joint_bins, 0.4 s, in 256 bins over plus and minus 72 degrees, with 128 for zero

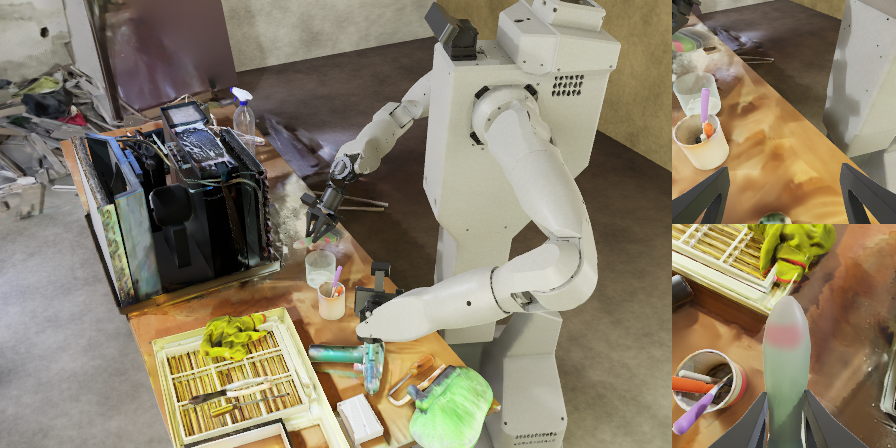R joints -24 -44 56 123 -68 -49 -33, 462 -9 202, 50 45 -74, 66 -75 0, 22. L joints 36 86 -75 -109 48 -28 64, 310 276 225, -24 -91 -35, -97 26 0, 68. Camera 545 1588 1340, -8 -82 -56, -100 9 0

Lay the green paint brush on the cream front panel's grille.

112 135 140 118 122 126 129 0 128 128 128 128 128 128 128 196
